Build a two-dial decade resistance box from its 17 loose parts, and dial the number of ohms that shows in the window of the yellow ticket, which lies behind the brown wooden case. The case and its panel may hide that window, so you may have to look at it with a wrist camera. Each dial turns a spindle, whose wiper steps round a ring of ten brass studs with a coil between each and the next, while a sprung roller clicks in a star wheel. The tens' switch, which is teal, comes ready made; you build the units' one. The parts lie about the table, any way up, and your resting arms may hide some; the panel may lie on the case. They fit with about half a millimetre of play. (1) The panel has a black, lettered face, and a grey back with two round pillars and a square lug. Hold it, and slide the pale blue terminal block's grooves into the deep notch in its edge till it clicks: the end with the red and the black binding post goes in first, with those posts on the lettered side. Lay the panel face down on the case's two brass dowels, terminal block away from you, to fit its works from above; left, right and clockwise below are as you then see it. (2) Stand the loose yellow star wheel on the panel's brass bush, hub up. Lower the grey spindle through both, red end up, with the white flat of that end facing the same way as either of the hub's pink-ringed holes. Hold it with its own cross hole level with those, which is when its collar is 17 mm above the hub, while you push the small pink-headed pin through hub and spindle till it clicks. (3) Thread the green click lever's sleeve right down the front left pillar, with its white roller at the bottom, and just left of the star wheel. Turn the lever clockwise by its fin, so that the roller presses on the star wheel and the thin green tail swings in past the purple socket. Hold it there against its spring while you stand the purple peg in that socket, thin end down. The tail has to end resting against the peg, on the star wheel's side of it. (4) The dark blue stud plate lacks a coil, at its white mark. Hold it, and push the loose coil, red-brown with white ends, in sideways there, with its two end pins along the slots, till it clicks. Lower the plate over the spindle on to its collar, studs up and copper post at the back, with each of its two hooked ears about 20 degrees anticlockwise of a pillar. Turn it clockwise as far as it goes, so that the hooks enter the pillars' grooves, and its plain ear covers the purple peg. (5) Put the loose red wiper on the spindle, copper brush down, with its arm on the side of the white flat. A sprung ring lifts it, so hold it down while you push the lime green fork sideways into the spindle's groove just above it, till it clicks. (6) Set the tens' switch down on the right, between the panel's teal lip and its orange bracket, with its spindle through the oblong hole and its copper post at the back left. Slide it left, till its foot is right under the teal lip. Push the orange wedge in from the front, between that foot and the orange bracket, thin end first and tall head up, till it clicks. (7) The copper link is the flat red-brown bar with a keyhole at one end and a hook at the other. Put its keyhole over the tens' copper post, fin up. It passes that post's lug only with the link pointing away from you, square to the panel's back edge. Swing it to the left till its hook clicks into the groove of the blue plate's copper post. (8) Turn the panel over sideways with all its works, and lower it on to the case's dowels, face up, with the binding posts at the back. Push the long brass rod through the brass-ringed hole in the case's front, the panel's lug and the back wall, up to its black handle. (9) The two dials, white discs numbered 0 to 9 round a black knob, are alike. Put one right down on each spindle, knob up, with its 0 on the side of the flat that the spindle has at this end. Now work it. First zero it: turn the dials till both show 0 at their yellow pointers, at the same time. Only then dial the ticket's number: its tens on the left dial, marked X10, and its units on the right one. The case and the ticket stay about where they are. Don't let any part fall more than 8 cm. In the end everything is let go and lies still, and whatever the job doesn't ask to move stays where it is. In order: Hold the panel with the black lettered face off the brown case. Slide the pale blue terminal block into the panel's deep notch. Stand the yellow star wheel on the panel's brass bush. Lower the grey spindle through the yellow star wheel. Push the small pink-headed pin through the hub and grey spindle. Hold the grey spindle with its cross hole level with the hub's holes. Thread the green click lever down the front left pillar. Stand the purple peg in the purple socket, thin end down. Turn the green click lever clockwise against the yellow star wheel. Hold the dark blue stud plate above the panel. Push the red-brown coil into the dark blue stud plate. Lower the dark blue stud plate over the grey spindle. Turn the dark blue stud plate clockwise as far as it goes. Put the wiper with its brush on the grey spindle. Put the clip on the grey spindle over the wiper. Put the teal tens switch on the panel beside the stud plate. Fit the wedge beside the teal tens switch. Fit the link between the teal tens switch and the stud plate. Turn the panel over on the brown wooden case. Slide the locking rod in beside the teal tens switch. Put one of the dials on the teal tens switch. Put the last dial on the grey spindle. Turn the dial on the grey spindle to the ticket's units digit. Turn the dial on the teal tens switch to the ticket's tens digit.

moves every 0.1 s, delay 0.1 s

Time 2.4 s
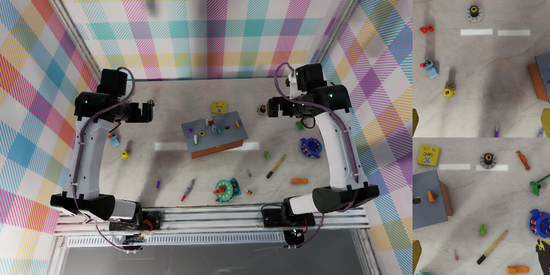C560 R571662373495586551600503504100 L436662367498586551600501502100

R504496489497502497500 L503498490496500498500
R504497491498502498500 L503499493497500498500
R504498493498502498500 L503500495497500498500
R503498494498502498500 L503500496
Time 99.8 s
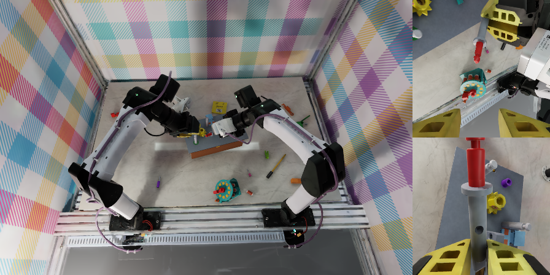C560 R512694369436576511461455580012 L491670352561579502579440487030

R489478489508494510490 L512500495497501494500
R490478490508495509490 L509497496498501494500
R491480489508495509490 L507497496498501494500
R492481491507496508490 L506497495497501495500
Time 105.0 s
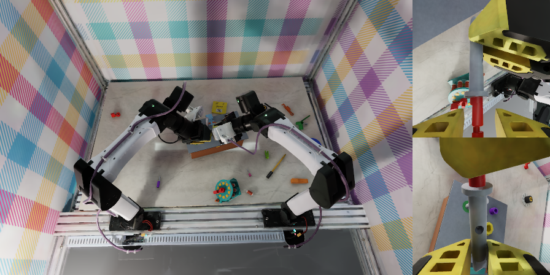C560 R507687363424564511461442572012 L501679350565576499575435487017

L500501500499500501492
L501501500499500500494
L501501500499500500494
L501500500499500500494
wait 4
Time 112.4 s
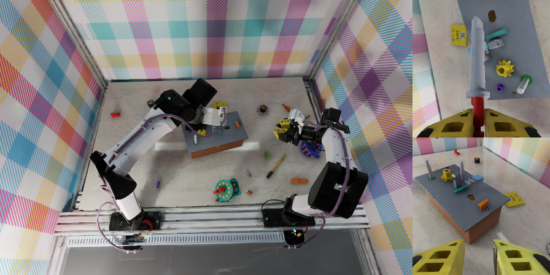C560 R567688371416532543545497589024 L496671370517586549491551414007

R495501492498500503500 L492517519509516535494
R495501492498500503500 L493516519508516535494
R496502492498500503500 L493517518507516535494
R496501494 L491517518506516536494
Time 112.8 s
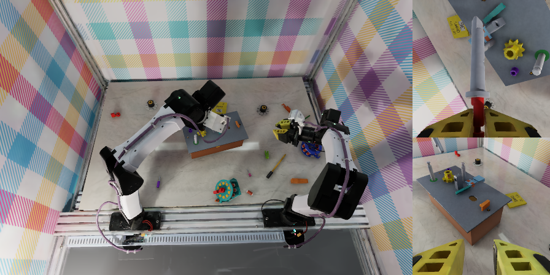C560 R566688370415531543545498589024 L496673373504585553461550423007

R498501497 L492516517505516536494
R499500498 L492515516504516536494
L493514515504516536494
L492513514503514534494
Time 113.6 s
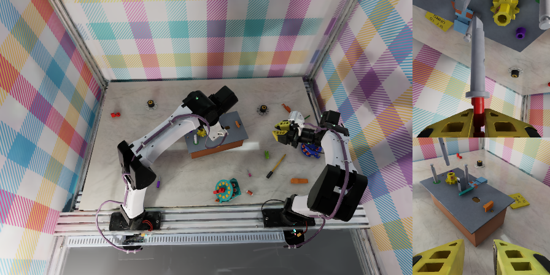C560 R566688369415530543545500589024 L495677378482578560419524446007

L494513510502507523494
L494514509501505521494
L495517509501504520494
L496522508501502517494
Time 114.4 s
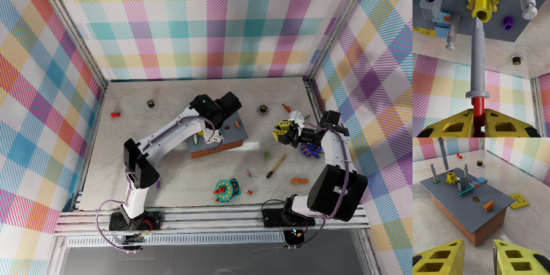C560 R566688369415530543545500589024 L494681378474574561411505455007

L498511508503498508494
L497511507503498508494
L497511507503498508494
L497511506502498507494
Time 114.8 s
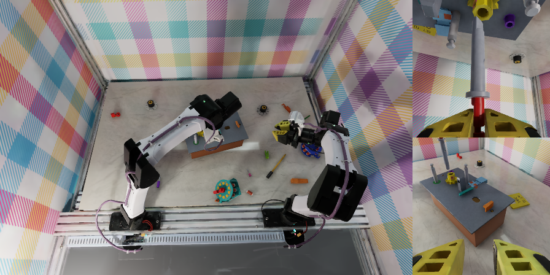C560 R566688369415530543545500589024 L494681379473573562411505455007

L498510505501499506494
L499505503501499503494
hold
hold
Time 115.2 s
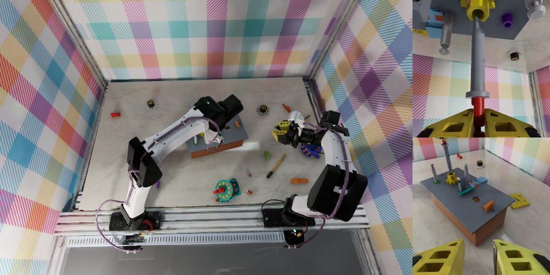C560 R566688368415530543545500589024 L493684380468571563411500455007

hold
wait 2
L501502499
L501504499
L501506499
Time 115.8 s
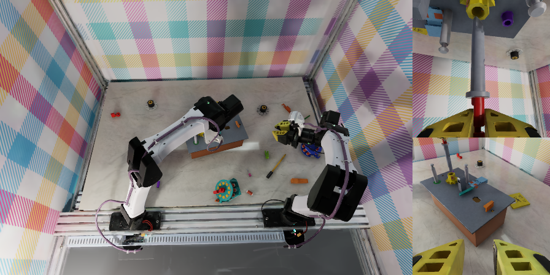C560 R566688368415530543545500589024 L493684381468570563411500454007

L501506499
L501502499
hold
L500498499
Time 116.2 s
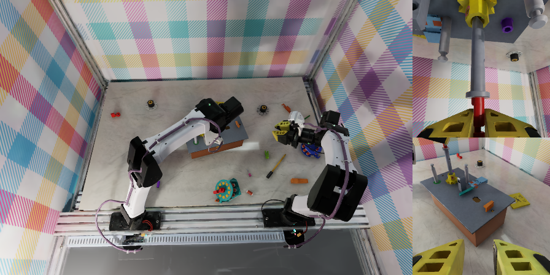C560 R566688368415530543545500589024 L493686380467571563411499455007

L500498499
L499498499
L499497499
L499497499
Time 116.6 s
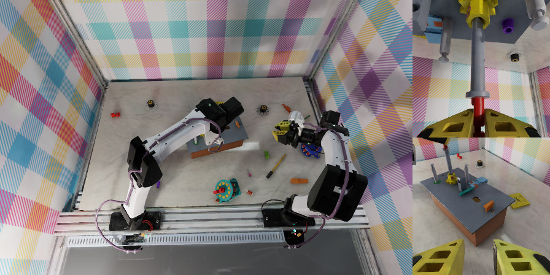C560 R566688368415530543545500589024 L494686380467571563411499455007

L499496499
L500496499
L500496499
L499496499
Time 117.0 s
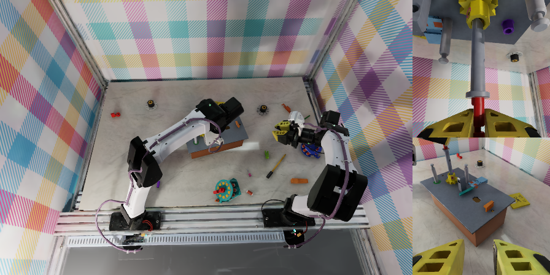C560 R566688368415530543545500589024 L494687380467571563411499454007

L499496499
L500496499
L499500500
L498504501500499499494
L499508501
L500511500
L500512500
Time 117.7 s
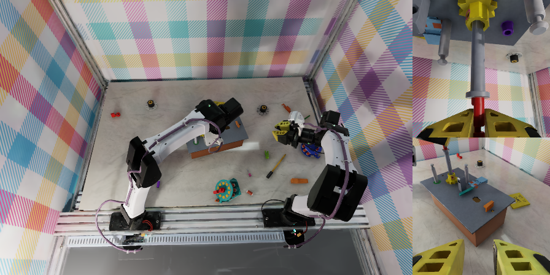C560 R566688368415530543545500589024 L493688380467571563411499454007

L500511501
L501506501
L501505501
L501505501
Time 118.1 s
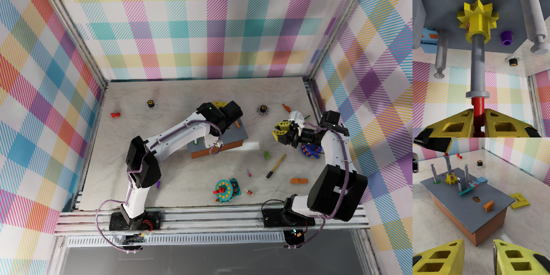C560 R566688368415530543545500589024 L493691380466571562411499454007

L501506500
L501507501
L501505501
L500503500
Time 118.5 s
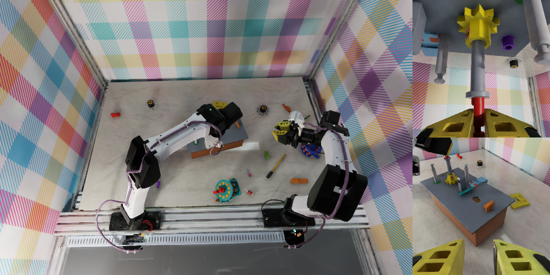C560 R566688368415530543545500589024 L493693380467571562411499454007

hold
hold
hold
hold
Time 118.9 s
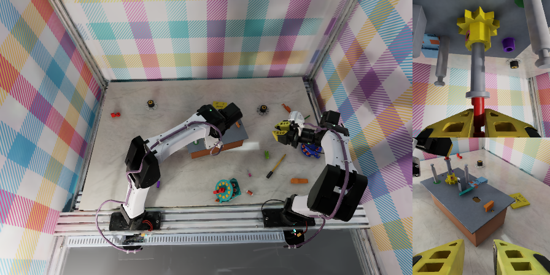C560 R566688368415530543545500589024 L493693380467571562411500454007

L500504500
L500508500
L500512501
L499514502
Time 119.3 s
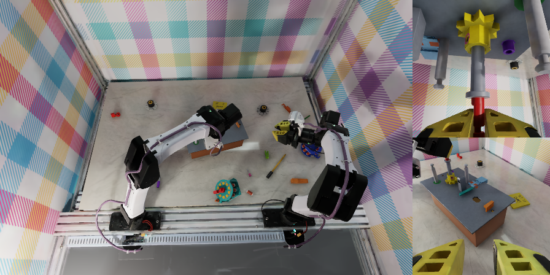C560 R566688368415530543545500589024 L493695380467571562411500454007

L499513502
L499511502
L501508502499500499494
L501507502
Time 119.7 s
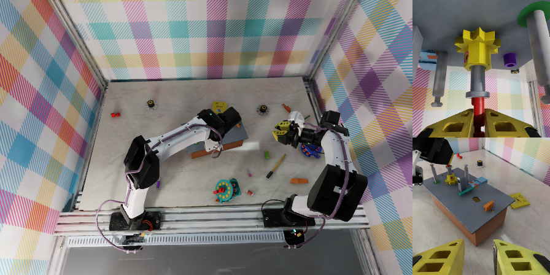C560 R566688368415530543545500589024 L493699380467571563411500454007

L500509501
L500510501
L500509501
L501507501
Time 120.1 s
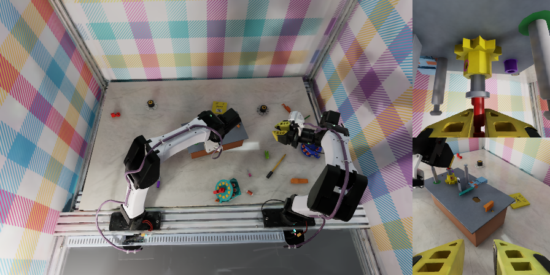C560 R566688368415530543545500589024 L493701380467571563411500454007

L501506500
L501505501
L500504501
L500504501
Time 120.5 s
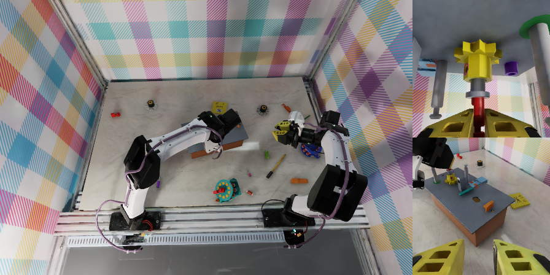C560 R566688368415530543545500589024 L493701380467571563411500454007

L500504501
L500504501
L501503500
L501503500
L501503500
L501503500
L501503500
L501502500
L501502500
L501502500
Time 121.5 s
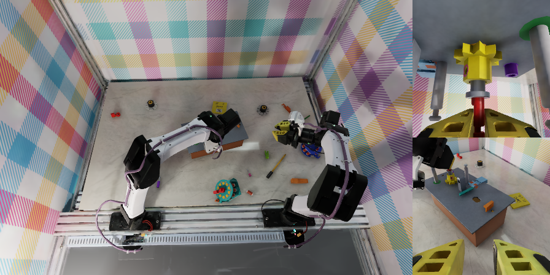C560 R566688368415530543545500589024 L493702380468571562411500454007

L501502500
L501502500
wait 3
L501501499
L502502499
L502503499
L501504500500500501494
L500505500
L500506500
L500505500
L500504500
L500503500
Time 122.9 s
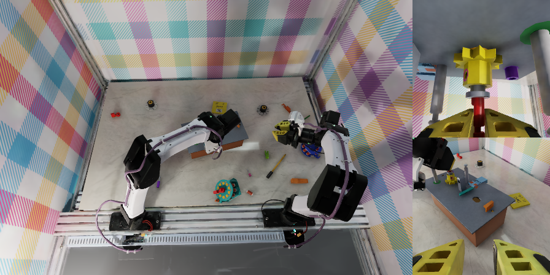C560 R566688368415530543545500589024 L493703380468571562411500454007

L500503500
L500502500
L500503500
L500503500
L500502500
L500502500
L500502500
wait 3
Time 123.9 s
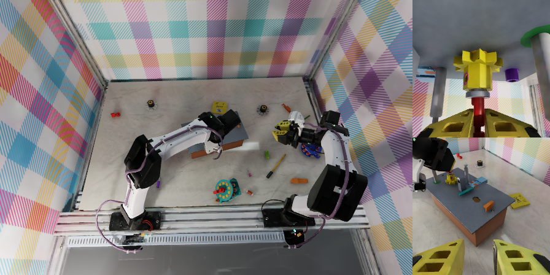C560 R566688368415530543545500589024 L493703380467572562411500454007

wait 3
R496504499497499499500
R492507498493499499500
R487514496487499498500 L500499500501501500514
R483519495482499497500 L500499500501501500507
R480524492478499496500
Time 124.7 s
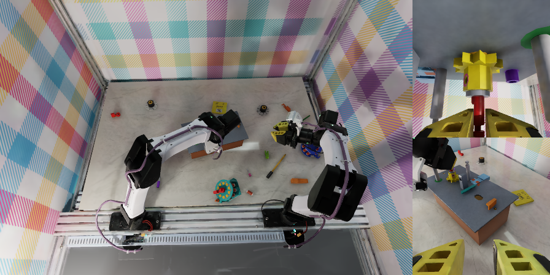C560 R564690368415533540544505590024 L494704380468572562411500454013

R481527491475500494500 L498499499
R482530489473502493506 L498495499
R483532487471503492506 L499490498500499500500
R484533486470504490506 L501484495
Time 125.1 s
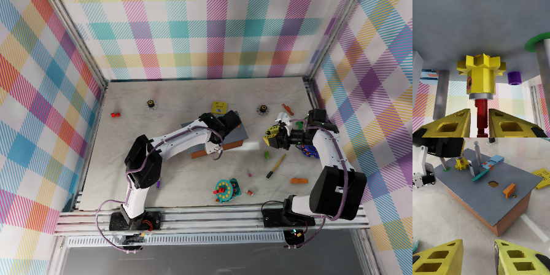C560 R557696365416545530542520588027 L494704380468571562411500454014

R485533485470505489500 L502477493
R487534484470506487500 L501472492500498499500
R488535483471507486500 L498471491499497498500
R491536481471509485500 L490478495496493493500
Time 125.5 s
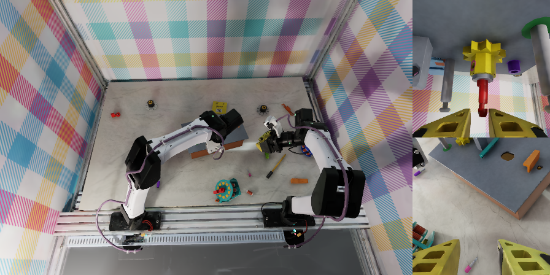C560 R551703361422560519547536581031 L496699379469572563411501455014

R492536481472509483500 L482487497493489489500
R494534481474510481500 L476495498491486484500
R496533481475511480500 L472495500491484480500
R499532480477512479500 L473493500491483477500
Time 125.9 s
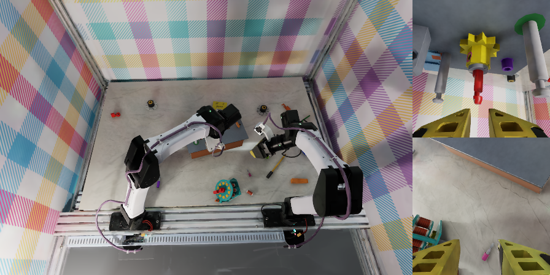C560 R547711356432573507556545569031 L493698378470577556415505448014

R501533480478513477500 L475492497492483475500
R503532480481514476500 L480493496492483474500
R504530480483515474500 L483495496493484473500
R507528481486516473500 L486494496493484473500
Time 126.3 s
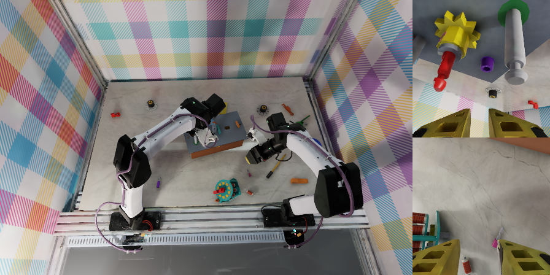C560 R545718350448585498570544556031 L484698379477587544427514433014

R509526483488516473500 L488492497494484472500
R511524486491516474500 L491489498495483471500
R512523487493516474500 L492489498495483471500
R513519489496515476500 L493488498496484471500
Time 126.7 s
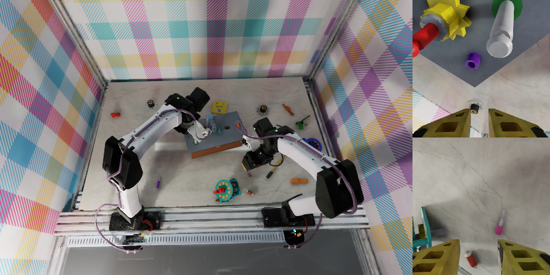C560 R544724344469595495585530543031 L477700378490594534445523420014

R513517491498514478500 L494487498496484471500
R514514493499513480500 L495486497497484470500
R513513495500511481500 L497484498497484470500
R512512496501509483500 L498483498497485470500
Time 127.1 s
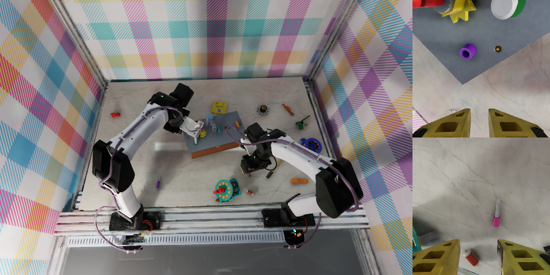C560 R545726341481598496592519534031 L472700378503596528462527411014

R512511496501508484500 L499482499498485469500
R512509497502507486500 L499482498498486469500
R511508497501507487500 L499481498498486469500
R511508498501505489500 L500479499499486468500
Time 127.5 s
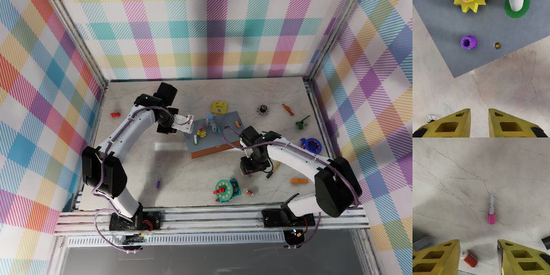C560 R546728340491600499595509528031 L467700376522594525486529405014

R510507498500503491500 L501478499500486468500
R509507499500502492500 L500477498500487468500
R508506499500501493500 L501475499501488468500
R508506498499501493500 L500474499502489467500
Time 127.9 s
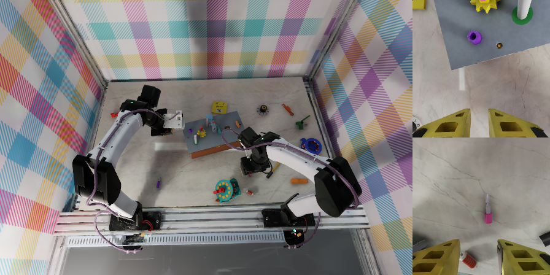C560 R546728340493600500596506526031 L464699375537589526505526404014

R507505498499501494500 L500474497502489467500
R505503499500500496500 L499473496502490467500
R503501499 L499472496503491467500
L498471495504492467500
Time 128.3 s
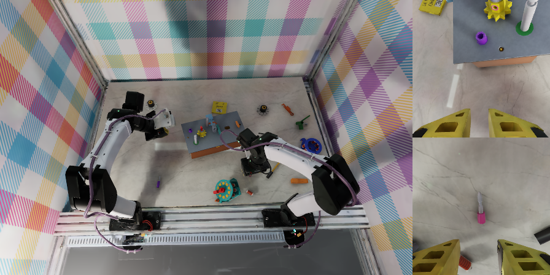C560 R548730340499600499597501526031 L459698373556577531527519406014

L498471493504492467500
L498470492505494468500
L499469492506495471500
L502470495507498477500
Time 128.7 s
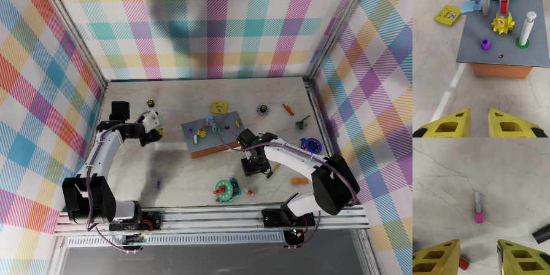C560 R549730340500600499597500526031 L456697370567564537541510409014

L503471495507500480500
L503473495507500482500
L500475494506500483500
L501477495506501486500
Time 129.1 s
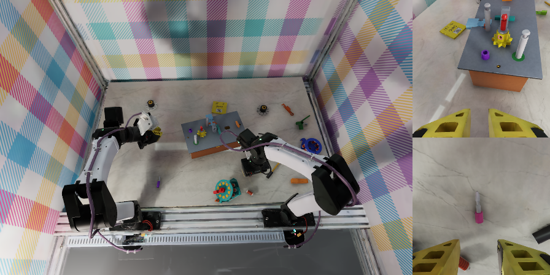C560 R549730340500600499597500526031 L455695368574553541546505411014

L501476495506501487500
L501478493506501487500
L500479492506500487500
L500479494506501489500
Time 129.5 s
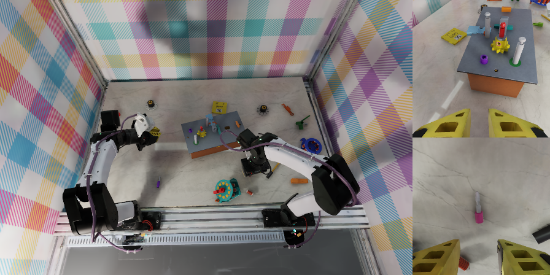C560 R549730340500600499597500526031 L454694367577547543548502412014

L502479497506502491500
L503480498506502493500
L503481498506502494500
L503482498505502494500
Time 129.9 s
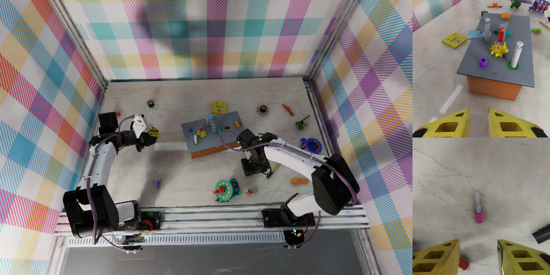C560 R549730340500600499597500526031 L453693367579543544549501413014

L503483497505502494500
L502485497505502495500
L502490498503502497500
L501495499
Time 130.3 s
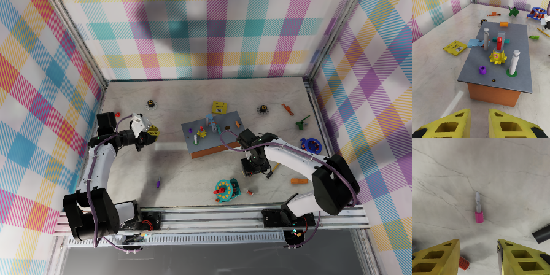C560 R548729340499600500597501526031 L454689366581539545548503412014

hold
hold
hold
hold
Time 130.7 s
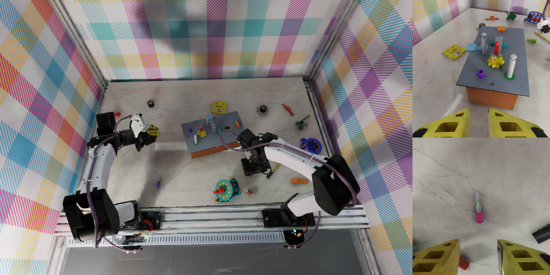C560 R548729340499600500597501526031 L454688366582537544547503412014

R500507501497499500500
R501513502494498499500
R501519502491497498500
R500523502490496498500
R498520504492496500500
R496514506495497502500
